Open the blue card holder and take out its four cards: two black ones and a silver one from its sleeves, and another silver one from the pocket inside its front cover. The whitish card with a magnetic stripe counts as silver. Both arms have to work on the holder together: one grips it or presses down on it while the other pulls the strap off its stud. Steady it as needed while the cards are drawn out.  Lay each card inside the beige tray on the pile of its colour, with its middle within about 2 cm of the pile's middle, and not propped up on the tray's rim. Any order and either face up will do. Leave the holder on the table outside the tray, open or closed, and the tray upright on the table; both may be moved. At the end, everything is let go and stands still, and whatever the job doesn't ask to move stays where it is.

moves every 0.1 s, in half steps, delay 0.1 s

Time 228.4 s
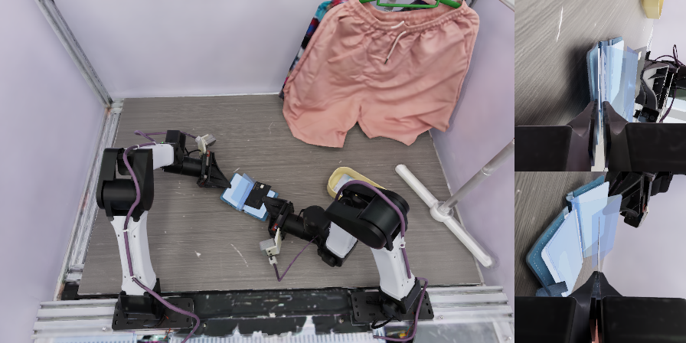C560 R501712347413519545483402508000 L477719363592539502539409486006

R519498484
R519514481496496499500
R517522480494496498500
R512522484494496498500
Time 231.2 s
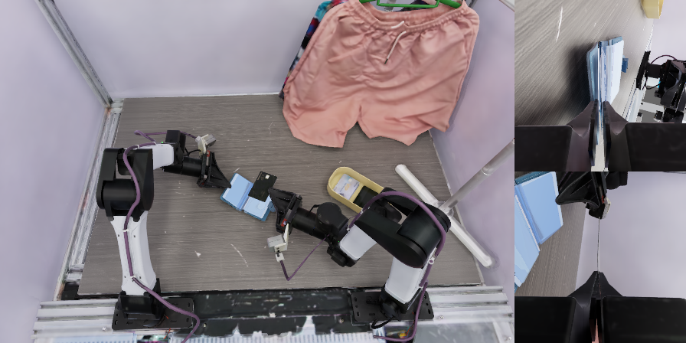C560 R505697346411509546491400501000 L477719363592539502539409486005

R540600490442508413500
R549592487439508408500
R559564487441510407500
R579550491438512405500
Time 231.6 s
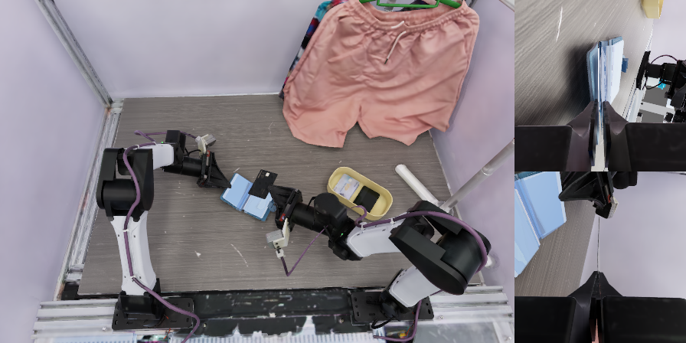C560 R504694347413521545480402508000 L477719363592539502539409486005

R600552492434516400500
R622558493428518395500
R640558491423520392500
R655552487420520389500
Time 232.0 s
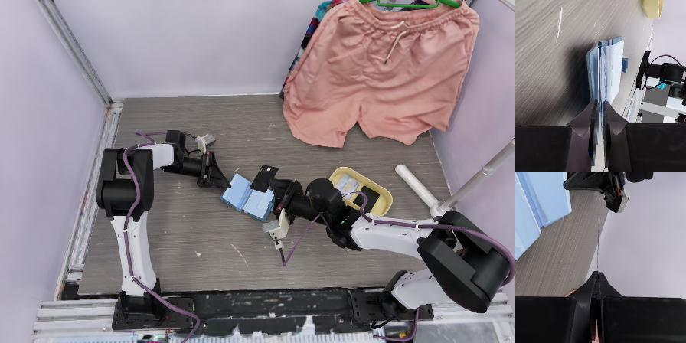C560 R506692351418536546468407516000 L477718363592539502539409486005

R648550477426518398500
R638550467431514408500
R648544460427516407500
R637546452434512417500
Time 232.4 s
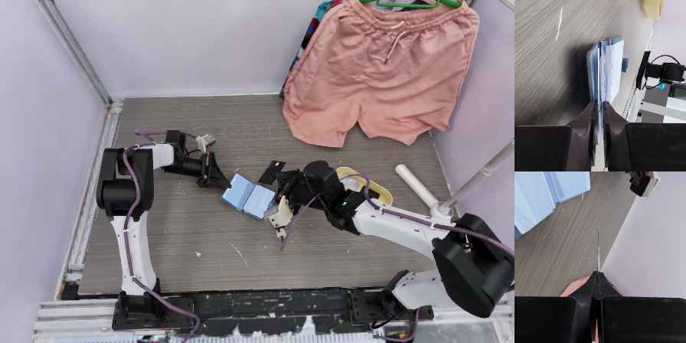C560 R511692356429553546455415529000 L477718363592539502539409486005

R644542449431512415500
R629546443438510425500
R633546441435510423500
R635552440431510422500
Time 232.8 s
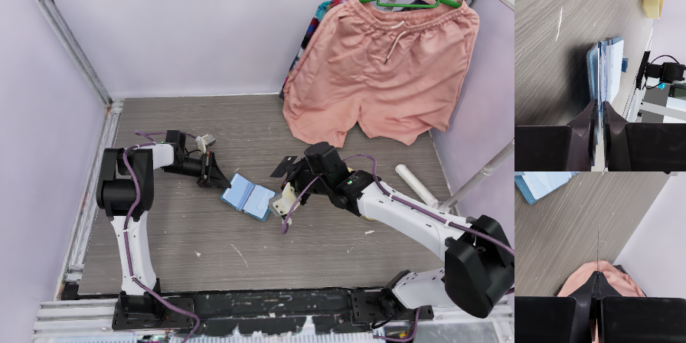C560 R519688359441568543445427540000 L477718363592539501539409486005

R618564433435506430500
R623564427433506429500
R624556422432506430500
R629540426432508428500
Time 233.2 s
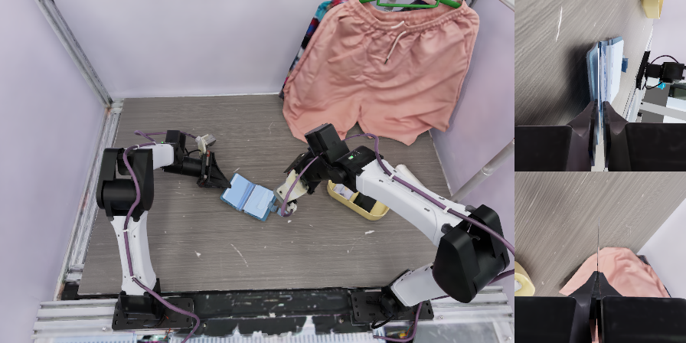C560 R527689363457582537437443553000 L477718363592539501539409486005

R632530428432508428500
R617532415437504437500
R617528407434502437500
R626528396432500438500
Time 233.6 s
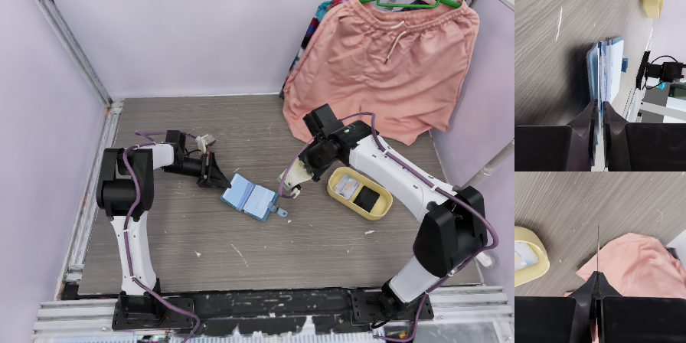C560 R536690367474592528433461564000 L477718363592539501539409486005

R610522400437498444500
R622524394434496444500
R602518388441494452500
R612514388436492448500
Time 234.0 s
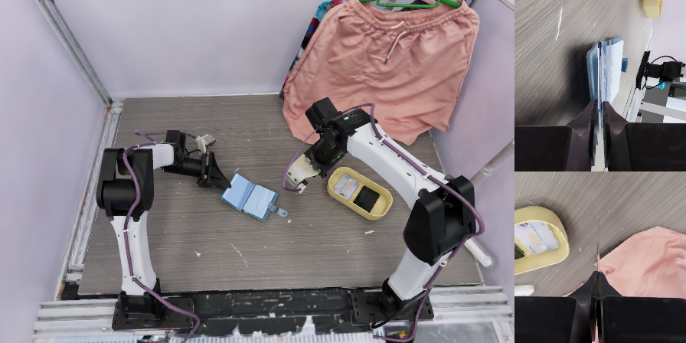C560 R544692368486597519432477569000 L477718363592539501539409486005

R620510387431492445500
R609506392435492450500
R616506389432492448500
R596498387438492457500
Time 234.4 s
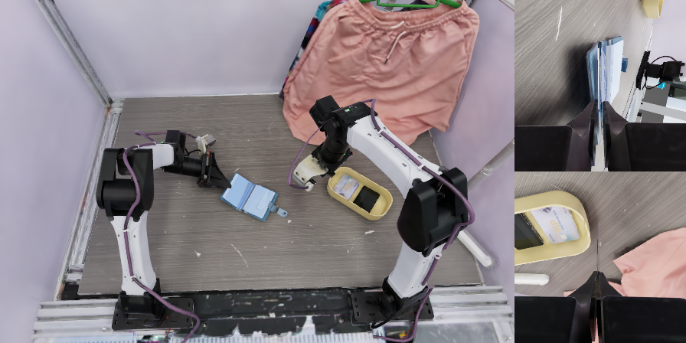C560 R552695367497599510431491572000 L477718363592539501539409486005

R606492386433492453500
R610490384429492451500
R600486387433492453500
R598484383431490455500
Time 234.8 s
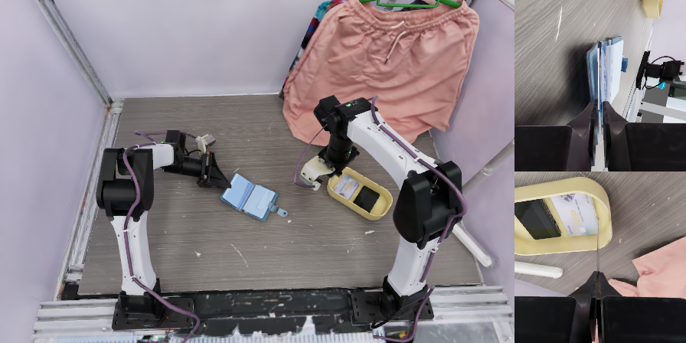C560 R559697366507600501432504573000 L477718363592539501539409486005

R591476383433490456500
R583472387437490461500
R580472387440490463500
R570472390444490469500
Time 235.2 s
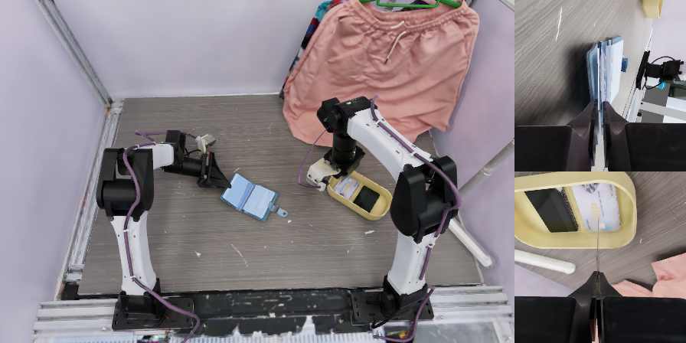C560 R565699365515599495433514573000 L477718363592539501539409486005

R563470390445490470500
R556472390444490471500
R553472387443490473500
R552472389445490474500
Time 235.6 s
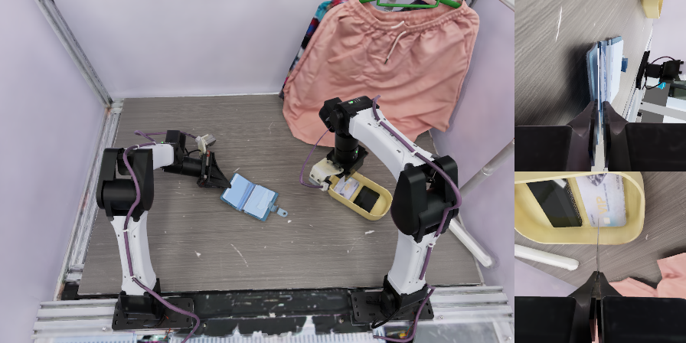C560 R567699365517598495433515573000 L477718363592539501539409486005

R552472389445490474500
R549474389446492475500
R545474394448494477500
R540476401450496481500
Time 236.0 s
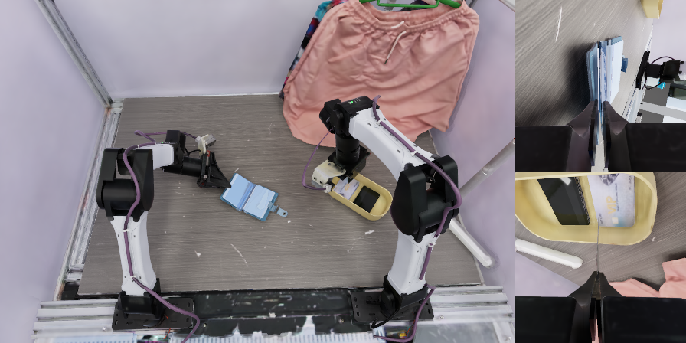C560 R569698364521597492432521570000 L477718363592539501539409486005

R536478407453498483500
R531478414459500485500
R527478423462502487500
R525478432468502489500
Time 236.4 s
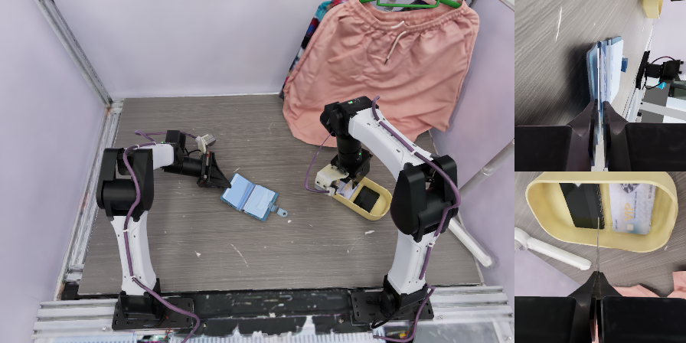C560 R571698359525596485431528567000 L477718363592539501539409486005

R521480441473502490500
R518482449476502492500
R515486456480502493500
R513488462482502494500
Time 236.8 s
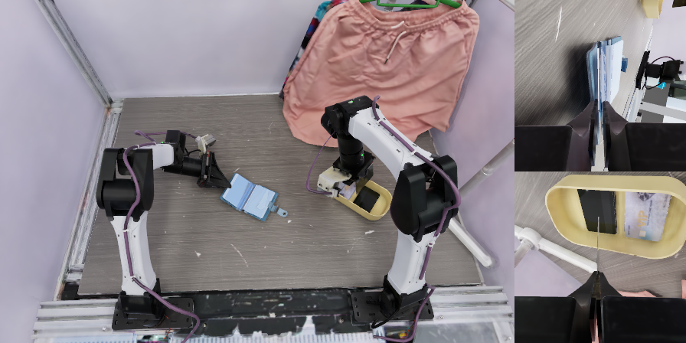C560 R572696356527594480432533565000 L477718363592539501539409486005

R510490465485502494500
R511490468485502494500
R511490468486502495500
R511492468486500495500
R511492468486500495500
R511492468486500495500
R510492470486500495500
R511492468486500495500
R511492468486500495500
R511492468486500495500
R511492468486500495500
R511492468486500495500
R511490471486500495500
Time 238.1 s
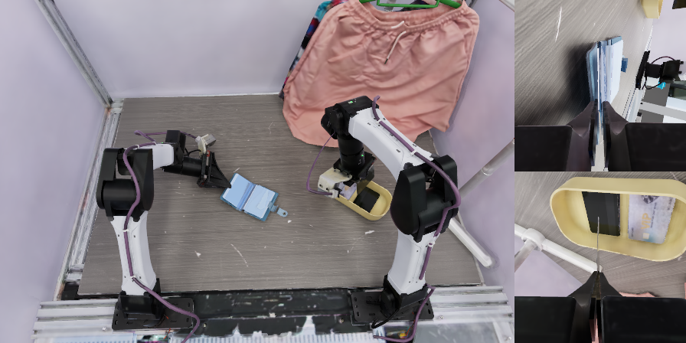C560 R572696355527594478432535565000 L477718363592539501539409486005

R510490473486500495500
R510488473486500495500
R510488473486500495500
R510488473486500495500
R510488473486500495500
R510488473486500495500
R510488473486500495500
R510488473486500495500
R510488473486500495500
R523506462482496491500
R537524453474492488500
R547538443467486484500
R549542449470484483500
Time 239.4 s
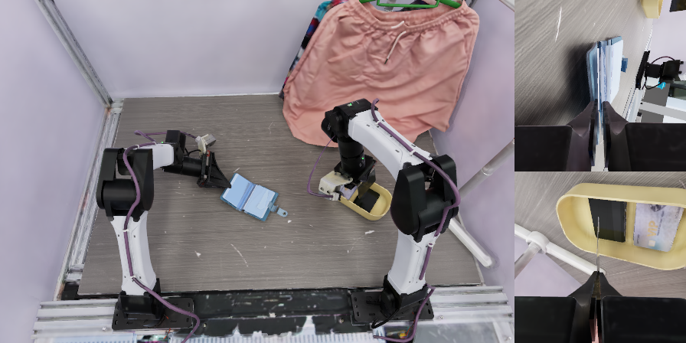C560 R574699352529592474433539563000 L477718363592539501539409486005

R542534464478484486500
R526530482484486488500
R515530496488488489500
R506532505490490490500
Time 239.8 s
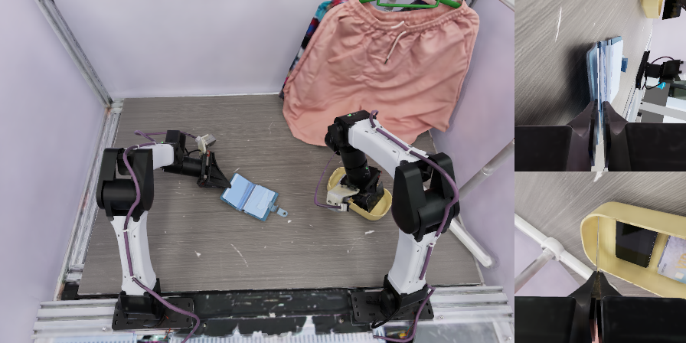C560 R579703346536586465434550556000 L477718363592539501539409486005

R505538504488492489500
R505542504487494491500
R502538504490494490500
R502536504492494491500
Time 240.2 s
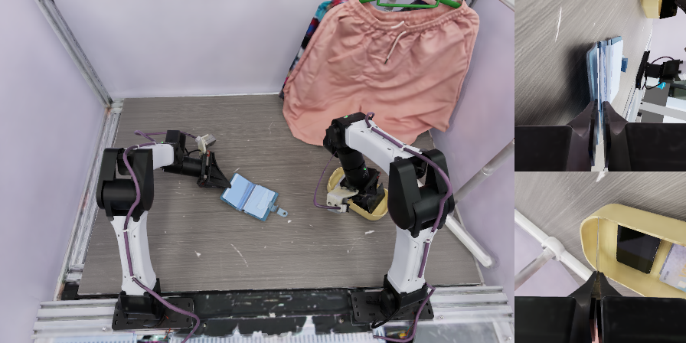C560 R580706346540583462435555553000 L477718363592539501539409486005

R499536504492496491500
R496536505493496492500
R494534505496498495500
R491532506
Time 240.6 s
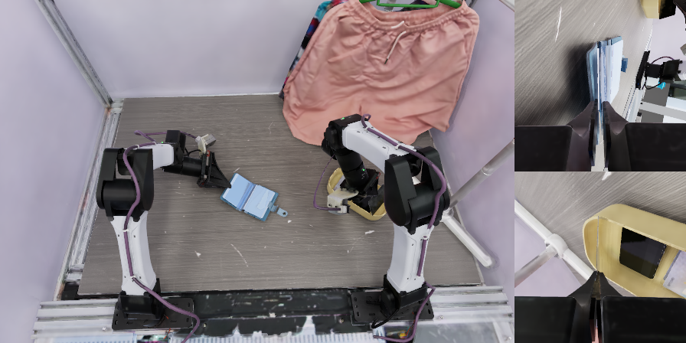C560 R582707345545580461437560550000 L477718363592539501539409486005

R491530506
R489530505
R489530505
R491530506
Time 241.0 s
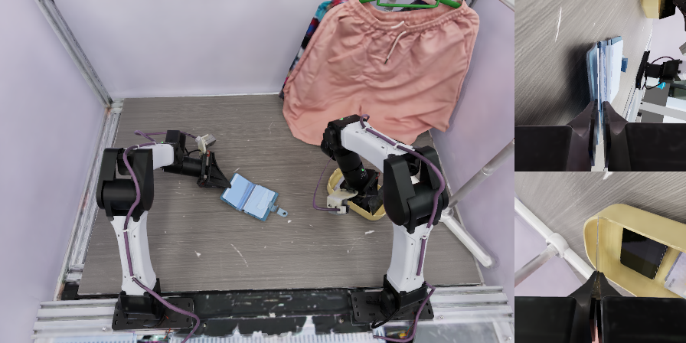C560 R582707345546579460438561549000 L477718363592539501539409486005

R490528507
R488524509502502507500
R487520511507502508500
R488518513508502509500
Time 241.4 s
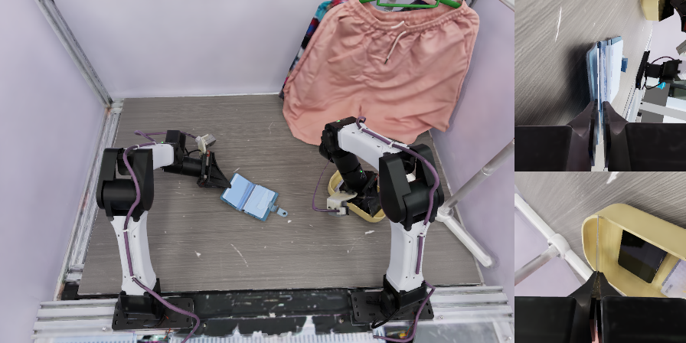C560 R582708345548577458439564546000 L477718363592539501539409486005

R488516513508502509500
R487514515510502507500
R487514515510502507500
R487514515510502507500
R488512513510502507500
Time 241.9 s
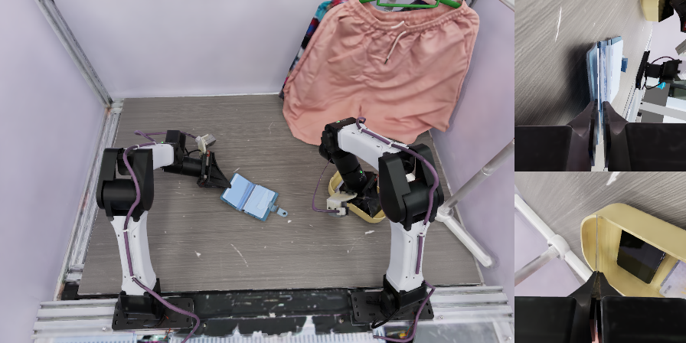C560 R582709344548577457439564546000 L477718363592539501539409486005

R488512513508502506500
R489510512508502506500
R489510512508502506500
R489510512508502506500
R490508510507502508500
R490508510505502506500
R490508510505502506500
R490508510505502506500
R490508510505502506500
R490508510505502506500
R490508510505502506500
R490508510505502506500
R490508510505502506500
R490508510505502506500
R488502516511500508500
R486496519515500511500
R485490524519500511500
R484484525522500514500
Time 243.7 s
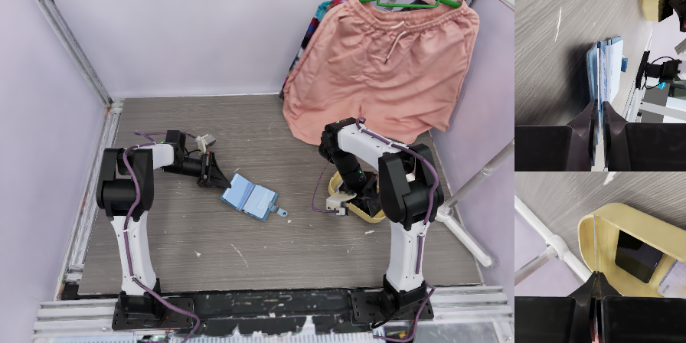C560 R582709345548577458438563547000 L477718363592539501539409486005

R482488529523500517500
R483490527519500514500
R488490523515498511500
R493488520511498505500
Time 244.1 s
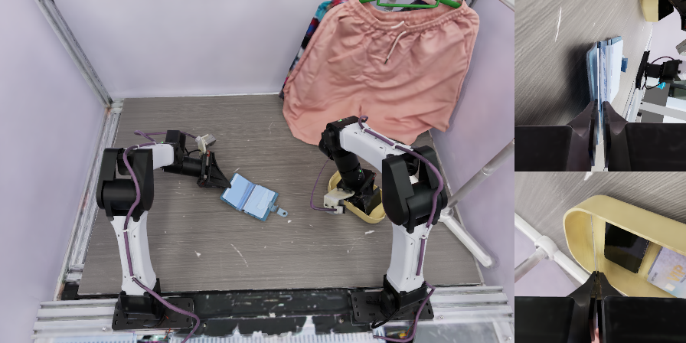C560 R579710348541584464435555553001 L477718363592539501539409486005

R501482513508496503500
R508476509504494498500
R508476509504494498500
R508476509504494498500
R508476509504494498500
R508476509504494498500
R507476508504494498500
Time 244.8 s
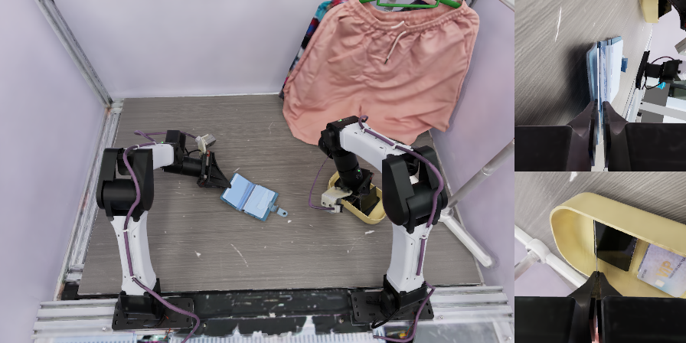C560 R578711349538586466434551555001 L477718363592539501539409486005

R508478506502496497500
R512480501501498496500
R514484495498500493500
R513488489496500492500
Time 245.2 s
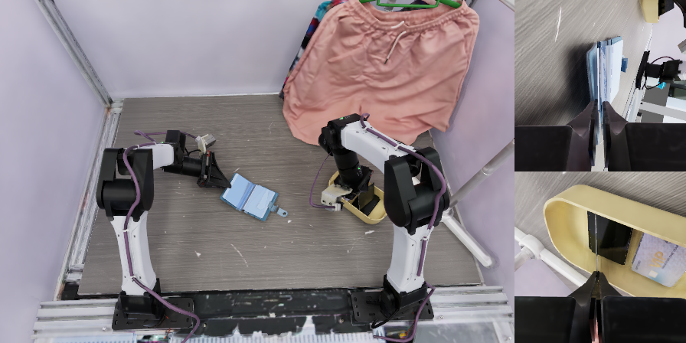C560 R577710351537588469431548555000 L477718363592539501539409486005

R513490489496500492500
R513490489496500492500
R510492493498500493500
R506494495
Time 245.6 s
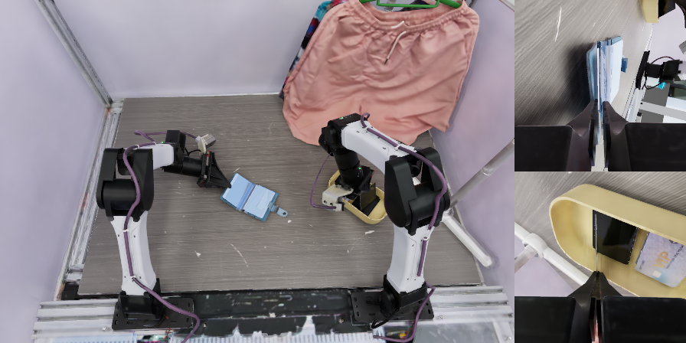C560 R578709350538587468432550554000 L477718363592539501539409486005

R504498498
hold
hold
hold
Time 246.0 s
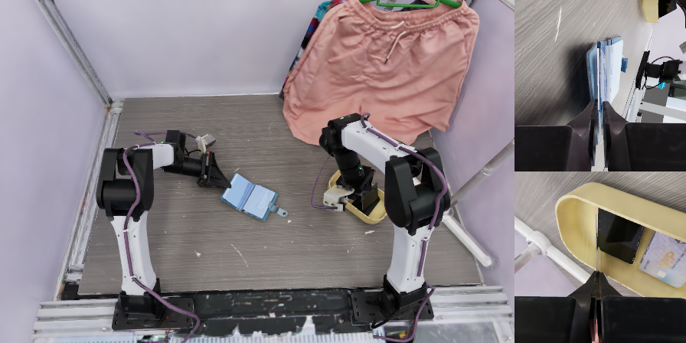C560 R578708350540586468432551553000 L477718363592539501539409486005

hold
R498504499504498495500
R498506496508494489500
R499508494510490483500
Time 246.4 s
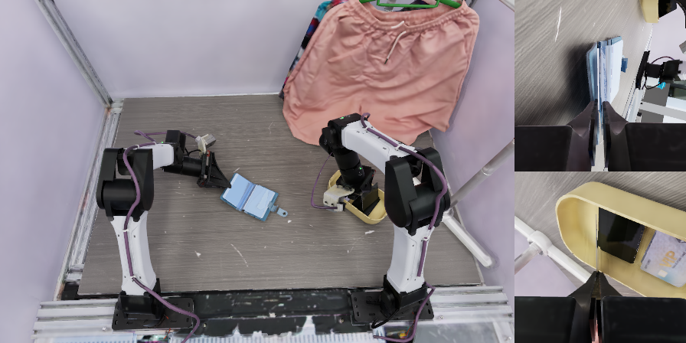C560 R579708350541586468433552554000 L477718363592539501539409486005

R496510495513486479500
R494512501515484479500
R496512505517484480500
R498512506518486479500
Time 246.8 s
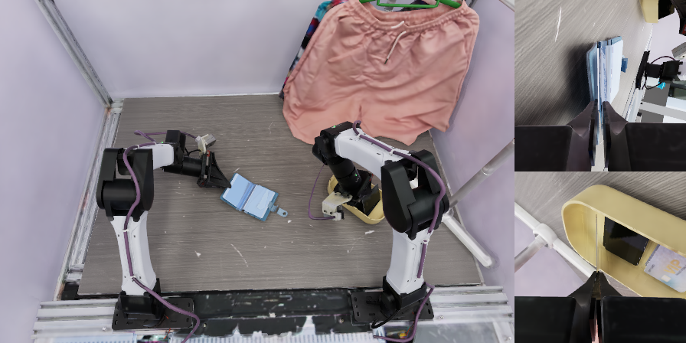C560 R579709348551582474435556551000 L477718363592539501539409486005

R497510508520486480500
R497510508520486480500
R496510505518484479500
R497514508515488483500
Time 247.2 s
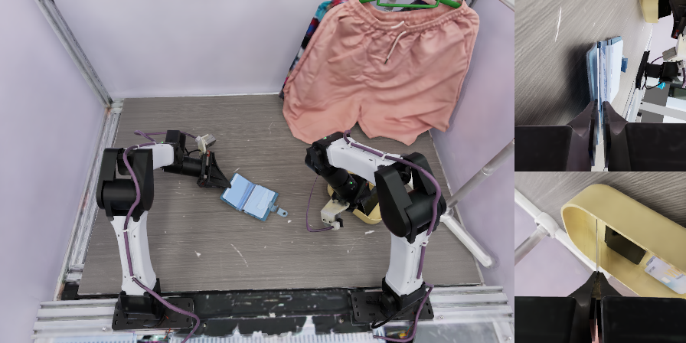C560 R579709347560578483438559551000 L477718363592539501539409486005

R497518508510492490500
R497518510506496495500
R500524507504498495500
R499528504
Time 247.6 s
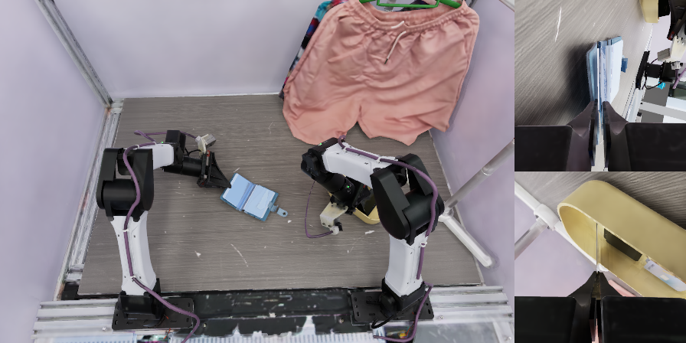C560 R578710348564576489439560552000 L477718363592539501539409486005

R498530503
R499528502498496496500
R500528500496496495500
R500526500496496495500
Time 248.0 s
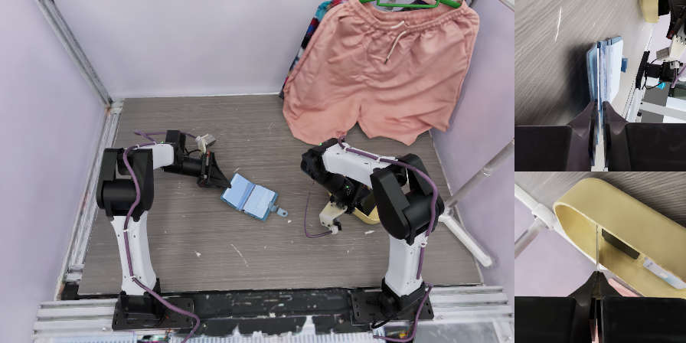C560 R578710348564576490439559553000 L477718363592539501539409486005

R498526499496496495500
R498526499496496495500
R498522499495496496500
R499514502
